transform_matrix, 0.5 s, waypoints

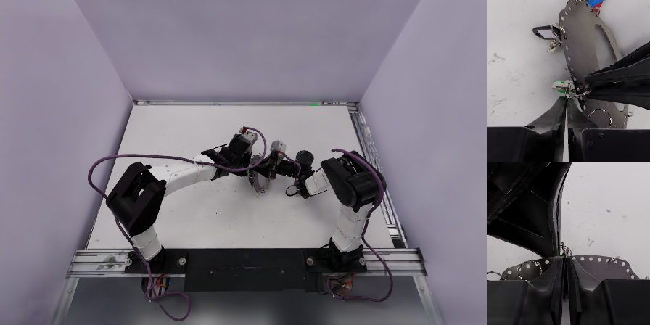R 330 -36 94, 28 96 -4, 96 -29 -6, 2. L 326 -1 84, 52 -39 -76, -43 -89 16, 4. Camera -110 11 854, 52 -1 -86, -1 -100 0
right matrix: 0.065 0.957 0.284 0.330 0.023 -0.286 0.958 -0.036 0.998 -0.056 -0.041 0.094; gripper: 0.002
left matrix: 0.735 -0.433 0.522 0.326 -0.243 -0.886 -0.394 -0.001 0.633 0.162 -0.757 0.084; gripper: 0.004

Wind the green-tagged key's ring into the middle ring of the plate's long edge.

right matrix: 0.078 0.954 0.290 0.330 0.026 -0.293 0.956 -0.036 0.997 -0.067 -0.048 0.093; gripper: 0.000
left matrix: 0.740 -0.426 0.520 0.323 -0.245 -0.891 -0.382 0.000 0.626 0.156 -0.764 0.083; gripper: 0.000
